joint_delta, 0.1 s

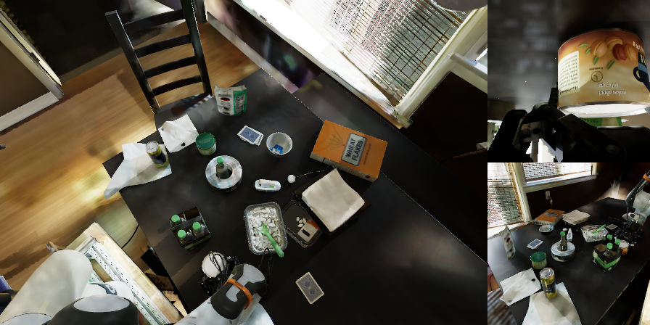R joints -76 36 24 -136 28 130 -156, 308 -164 49, 13 75 -65, -98 17 0, 85. Camera 311 -319 1065, 33 30 -89, 65 -76 -1

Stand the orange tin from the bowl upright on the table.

R501501500501501500501503
